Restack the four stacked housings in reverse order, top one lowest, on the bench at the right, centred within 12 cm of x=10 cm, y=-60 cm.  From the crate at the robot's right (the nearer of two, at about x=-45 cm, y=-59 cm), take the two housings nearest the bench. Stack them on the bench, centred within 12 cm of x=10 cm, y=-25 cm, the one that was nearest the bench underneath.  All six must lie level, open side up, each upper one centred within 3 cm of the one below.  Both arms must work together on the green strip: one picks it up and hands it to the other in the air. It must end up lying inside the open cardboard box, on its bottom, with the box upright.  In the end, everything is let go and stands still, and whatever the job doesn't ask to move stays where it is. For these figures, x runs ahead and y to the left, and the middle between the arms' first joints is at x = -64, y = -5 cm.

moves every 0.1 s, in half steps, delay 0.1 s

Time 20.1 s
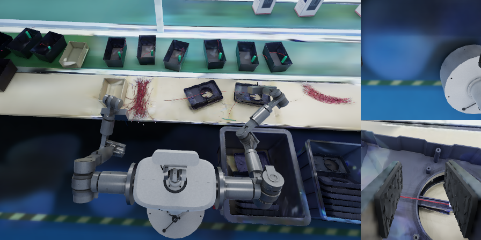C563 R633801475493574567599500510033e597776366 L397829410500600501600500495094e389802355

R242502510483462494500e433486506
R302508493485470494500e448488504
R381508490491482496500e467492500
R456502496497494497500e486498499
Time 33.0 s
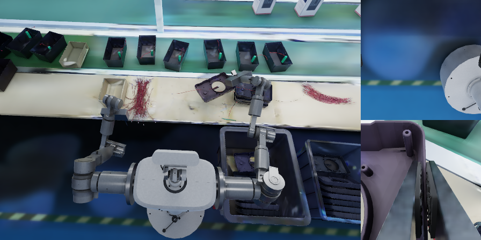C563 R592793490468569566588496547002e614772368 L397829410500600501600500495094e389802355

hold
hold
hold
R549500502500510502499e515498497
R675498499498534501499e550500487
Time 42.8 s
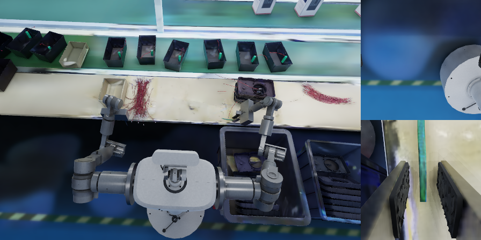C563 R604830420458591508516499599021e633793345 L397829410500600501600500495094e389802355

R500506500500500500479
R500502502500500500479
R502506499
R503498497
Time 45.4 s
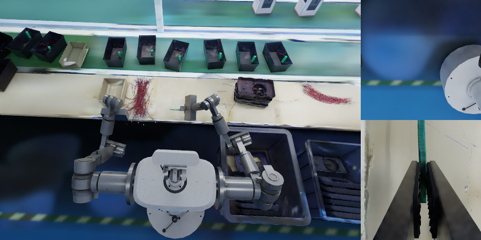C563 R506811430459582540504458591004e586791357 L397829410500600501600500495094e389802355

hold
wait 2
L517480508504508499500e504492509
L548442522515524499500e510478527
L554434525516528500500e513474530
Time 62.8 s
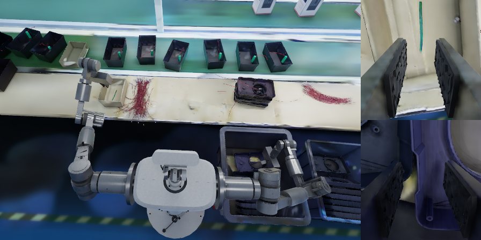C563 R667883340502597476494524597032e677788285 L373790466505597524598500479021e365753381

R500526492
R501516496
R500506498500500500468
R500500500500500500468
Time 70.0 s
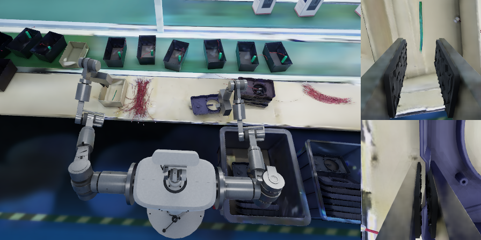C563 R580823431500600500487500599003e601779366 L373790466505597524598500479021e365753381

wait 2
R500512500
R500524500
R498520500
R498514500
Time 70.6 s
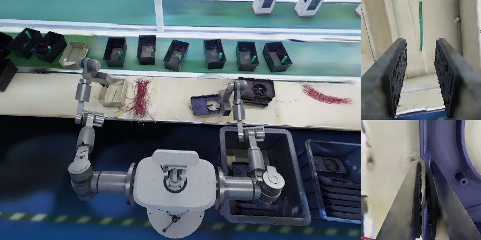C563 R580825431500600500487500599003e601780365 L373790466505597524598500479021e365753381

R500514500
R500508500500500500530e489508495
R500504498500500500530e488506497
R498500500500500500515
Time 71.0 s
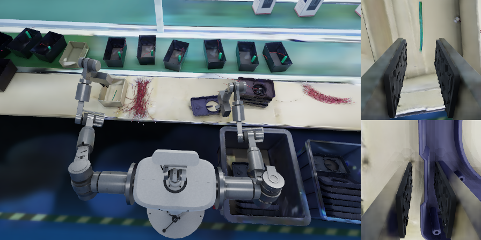C563 R580827431500600500487500599024e600781365 L373790466505597524598500479021e365753381

hold
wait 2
R500488500
R500476500
R500472500
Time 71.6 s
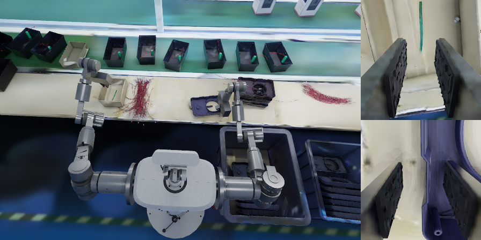C563 R580826431500600500487500599032e600781365 L373790466505597524598500479021e365753381

R500472500
R500472500
R500472500e484490506
R500472502e482488506
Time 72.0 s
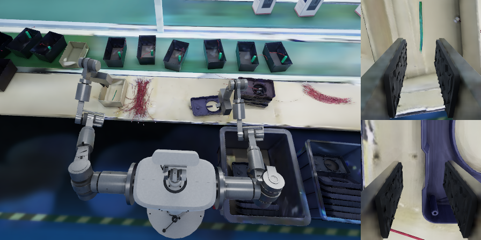C563 R580820431501600500487500599032e599778366 L373790466505597524598500479021e365753381

R498478501
R500488500
hold
hold
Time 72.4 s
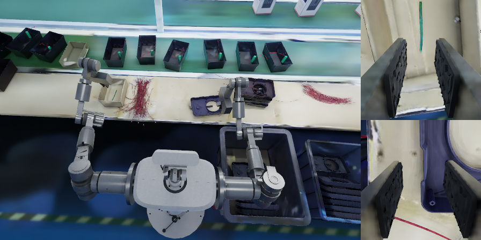C563 R580816431500600500487500599032e598776367 L373790466505597524598500479021e365753381

hold
R507502498501502502500e509504498
R527504492502508507500e531518489
R558508483506514510500e563530478
R583510471507518512500e591542462
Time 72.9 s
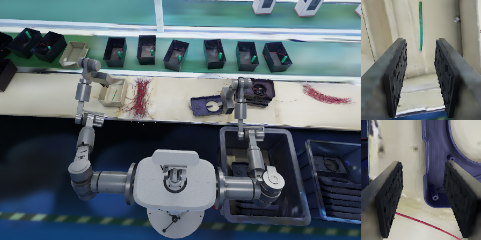C563 R584816430497600502490497600032e603779365 L373790466505597524598500479021e365753381

R604510453509522513500e614548447
R617506434510522511500e628550428
R623504408509518506500e637546410
R625502384508514500500e643538393
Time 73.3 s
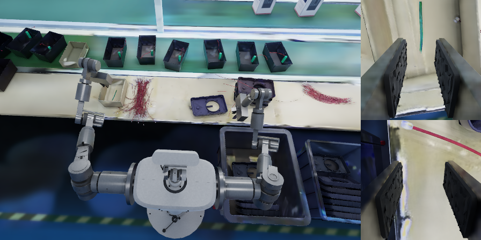C563 R605817419489599511506490599032e626788353 L373790466505597524598500479021e365753381

R617502366505510495500e640524380
R603500354502506492500e629510375
R585500352499502487500e611496381
R572500355496498485500e597486388
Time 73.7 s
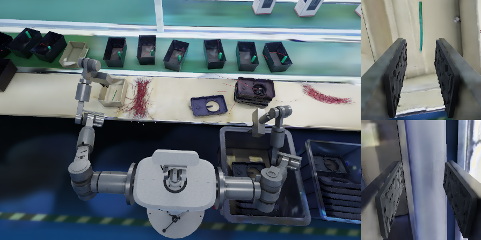C563 R625817394492599515512486598032e652793332 L373790466505597524598500479021e365753381

R555500373493496486500e578478406
R541500405494496490500e556478429
R523500440496498493500e531486458
R510500478e512494486
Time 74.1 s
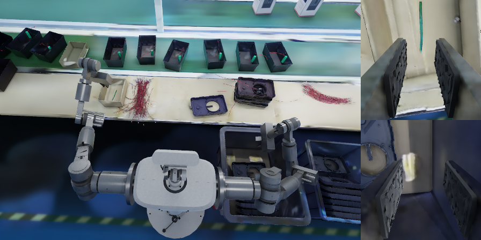C563 R637817368501599512508488599032e668789312 L373790466505597524598500479021e365753381

R503500497
hold
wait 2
R493514502497498503500e497506495
R477550509493496511500e489520485
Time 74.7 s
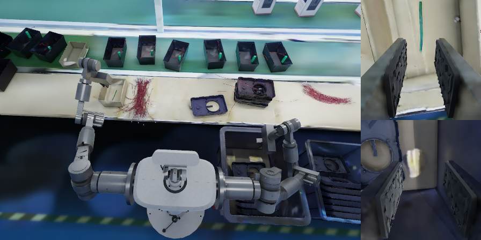C563 R638817365502599510508490599032e669789309 L373790466505597524598500479021e365753381

R460598511488494518500e478538470
R448644504482494522500e469550460
R445674491480494522500e463554448
R450686469481496520500e462552444
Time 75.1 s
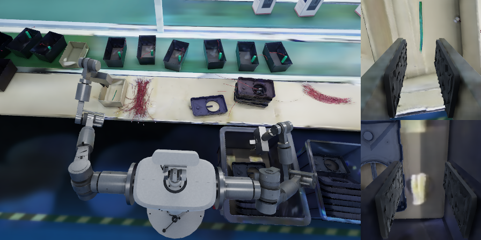C563 R630841367489599501504500600032e665796303 L373790466505597524598500479021e365753381

R460678453482498514500e465546442
R473642450486498509500e470534454
R482592463490498506500e481522469
R494536484e493508486
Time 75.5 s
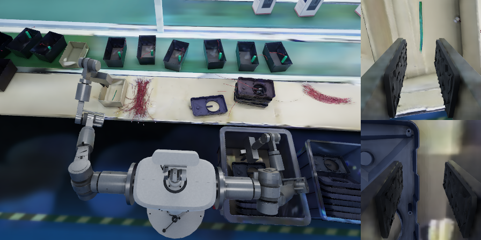C563 R622874358479597489502512599032e659805293 L373790466505597524598500479021e365753381

R499506496
hold
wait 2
R500512500498500500500
R498524500494500499500
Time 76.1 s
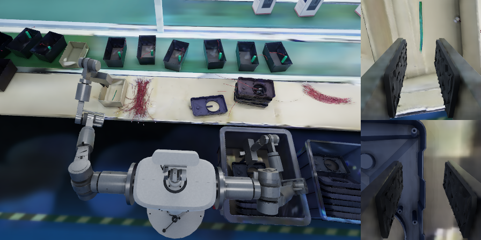C563 R622877357479597488501513599032e657806293 L373790466505597524598500479021e365753381

R498528500492500500500
R498526500492500500500
R498528500492500500500
R498528500494500501500
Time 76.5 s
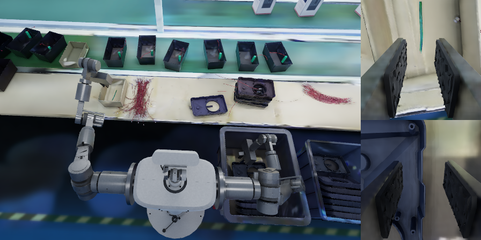C563 R622882357479596482502518598032e655807295 L373790466505597524598500479021e365753381

R498528500494500501500
R500516500
R498514500
R499522496
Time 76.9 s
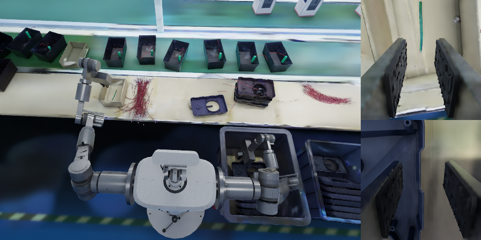C563 R621887357479595479501522598032e653808298 L373790466505597524598500479021e365753381

R500528492
R500528492
R499528494
R499516496
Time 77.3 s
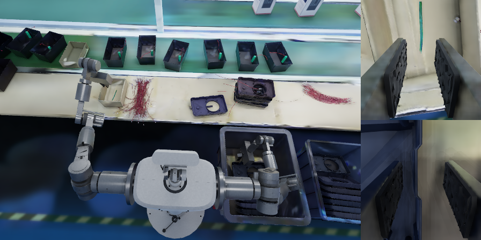C563 R621892356479595479501522598032e652809297 L373790466505597524598500479021e365753381

R500504498498500500468
R500500500498500500468
R500502500500500500487
hold
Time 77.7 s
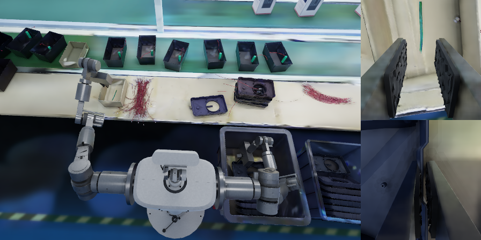C563 R621894355479595479501522598003e651809297 L373790466505597524598500479021e365753381

hold
hold
R499488496
R498478491
R499474487
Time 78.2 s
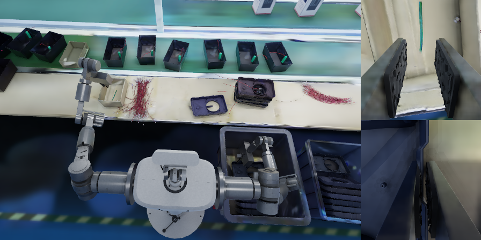C563 R621893355479595479501522598003e652809296 L373790466505597524598500479021e365753381

R501474488
R501476488
R501474488
R501474488
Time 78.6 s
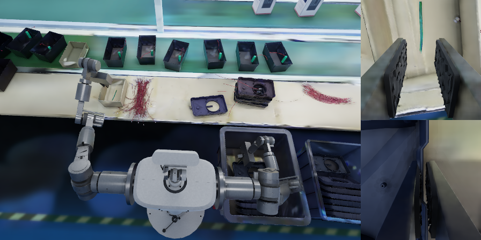C563 R621887353479595479501522598003e654808294 L373790466505597524598500479021e365753381

R501474488
R500484492
R501496496
hold
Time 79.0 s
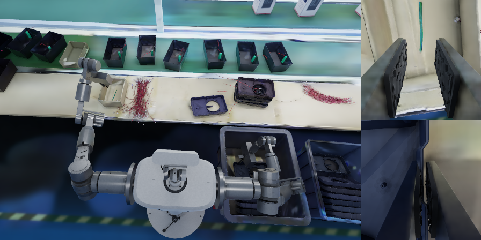C563 R621883351479595479501522598003e656807293 L373790466505597524598500479021e365753381

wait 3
R500488508502504500498e503496503
R503452532506510501498e514486510
R510406554512518503498e529474517
R514364569520524503498e542460521
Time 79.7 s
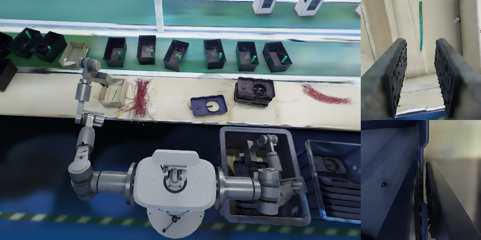C563 R621879353478596481505521598003e657806293 L373790466505597524598500479021e365753381

R517334566522526503498e552450523
R518316554522524501498e556440524
R521312534523524499498e557434520
R520324509521522499498e555434511
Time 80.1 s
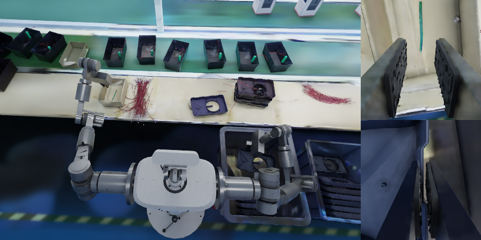C563 R623845366474596499523507597003e667796298 L373790466505597524598500479021e365753381

R521338489519520496498e552434506
R521366474518516492498e543440500
R518398467514514491498e536448496
R515428473510510494498e526460496
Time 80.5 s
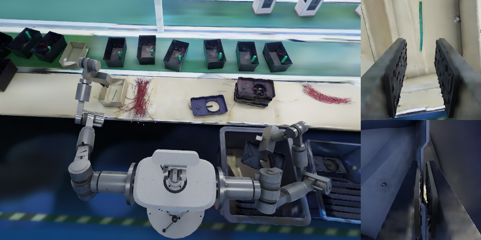C563 R628809363478596518539491591003e678782300 L373790466505597524598500479021e365753381

R510460484507506496498e515476497
R506486493e505492497
hold
hold
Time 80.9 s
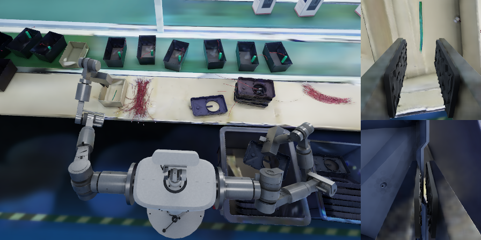C563 R629801361482595523543486589003e681777300 L373790466505597524598500479021e365753381

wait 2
R499500506500502502498e496502507
R500500518499510504498e492508515
R499500537501520504498e486512523
R497500555502528509498e479518536
R496500569501536513498e471524544
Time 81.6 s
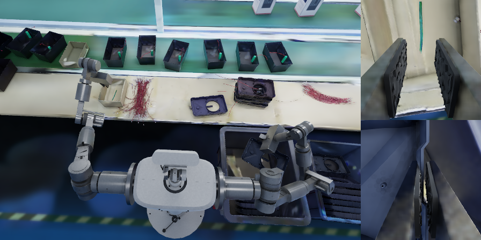C563 R630802366482595525553488584003e679779303 L373790466505597524598500479021e365753381

R493502581501544515498e463528553
R492502593500552516498e454530563
R489506598495556519498e446530569
R486510601493560521498e439526574
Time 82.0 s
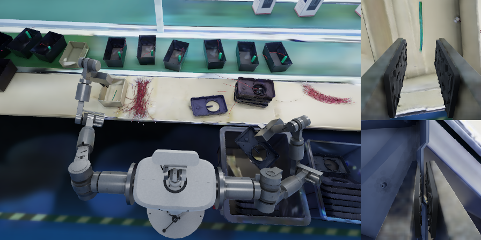C563 R629802381481593531577494564003e672784313 L373790466505597524598500479021e365753381

R479512604492564523498e429524580
R472514600489564520498e423520580
R464518596485566519498e416512585
R457520594485568519498e408508583
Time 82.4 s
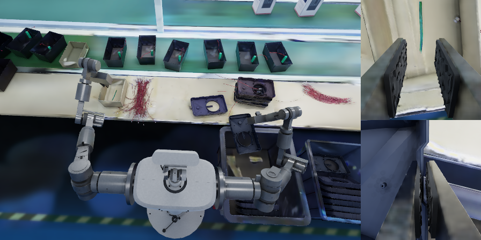C563 R625805405483593533598513513003e655789331 L373790466505597524598500479021e365753381

R449524584484566517498e405502578
R440524576480564514498e399494578
R435520566479562509498e396488574
R431518555480560505498e395482567
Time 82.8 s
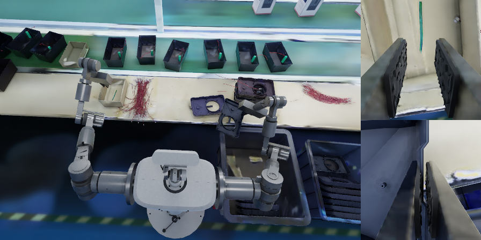C563 R614811423488595528589522461003e635789348 L373790466505597524598500479021e365753381

R427516546482558500498e395478559
R430512535483554496498e399474552
R429506528485550494498e401472544
R432502518488546491498e407470537
